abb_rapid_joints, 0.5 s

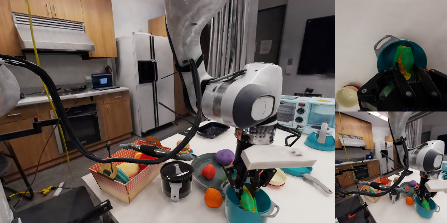R joints -35 26 17 -128 -15 151 -58, 515 -151 85, -2 1 -100, -79 61 2, 31. Camera 117 -318 433, 60 75 -26, 78 -63 -3
MoveAbsJ [-34.9,25.8,17.4,-128.0,-14.8,151.0,-58.4], vmax, fine, tool0;
g_MoveTo 31.2;

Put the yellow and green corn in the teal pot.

MoveAbsJ [-33.3,29.5,15.4,-126.6,-16.9,154.2,-56.7], vmax, fine, tool0;
g_MoveTo 0.0;
